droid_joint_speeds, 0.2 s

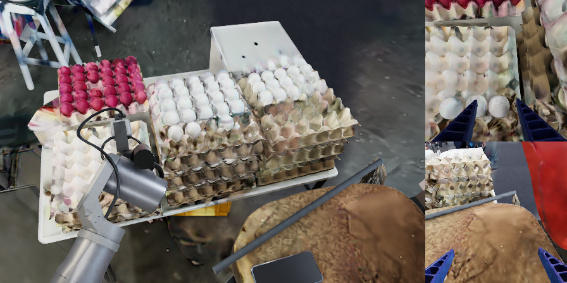R joints 42 -55 -7 -133 -23 2 -65, 334 -318 272, 92 26 -29, 26 -97 -3, 103. L joints -34 51 -10 -84 26 66 51, 565 450 238, 66 28 -70, 38 -92 0, 50. Camera 126 224 953, 60 2 -80, 12 -99 6

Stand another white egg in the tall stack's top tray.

[0.00, 0.00, 0.00, 0.00, 0.00, 0.00, 0.00, 0.00, 0.03, -0.07, -0.04, 0.06, -0.08, -0.09, -0.03, 0.52]
